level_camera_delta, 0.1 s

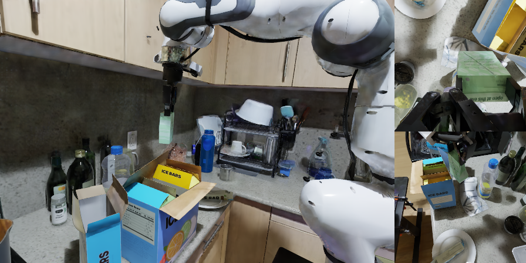R -98 58 692, -3 100 2, -5 2 -100, 55. Camera 478, 1 17 99, 100 -7 0

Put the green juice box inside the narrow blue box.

R494470459498489498499
